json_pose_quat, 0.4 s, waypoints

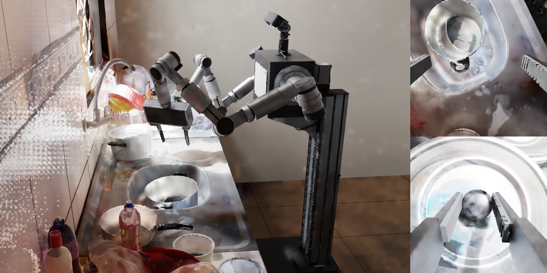R 464 -170 186, 55 20 -81, 35 -94 0, 29. L 466 302 253, -18 -38 -90, -90 43 0, 90. Camera 519 1838 828, -10 -93 -34, -99 10 0
{"right": {"position": [0.464, -0.170, 0.186], "rotation": [0.052, -0.938, -0.167, -0.300], "gripper": 0.029}, "left": {"position": [0.466, 0.302, 0.253], "rotation": [0.184, 0.520, -0.826, 0.117], "gripper": 0.090}}

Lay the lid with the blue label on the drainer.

{"right": {"position": [0.365, -0.141, 0.156], "rotation": [0.050, -0.938, -0.168, -0.300], "gripper": 0.000}, "left": {"rotation": [0.184, 0.520, -0.826, 0.118], "gripper": 0.092}}
